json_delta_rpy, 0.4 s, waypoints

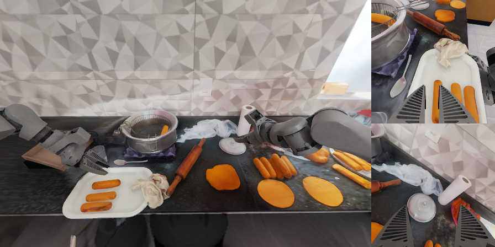R 629 -271 194, 82 -2 -57, 31 -82 47, 118. L 495 373 99, 11 -54 -84, -98 -21 1, 31. Base. Camera 51 26 620, 84 -1 -54, -1 -100 0

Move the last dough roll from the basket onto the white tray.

{"right": {"position": {"x": 0.0, "y": 0.0, "z": 0.2}, "rotation": {"roll": 0.0, "pitch": 0.0, "yaw": 0.1}, "grip": 1.00}, "left": {"position": {"x": 80.9, "y": -42.8, "z": 77.5}, "rotation": {"roll": -0.3, "pitch": -0.5, "yaw": 23.1}, "grip": 0.27}, "base": {"forward": -0.1, "left": 0.0, "turn_left": 0.0}}
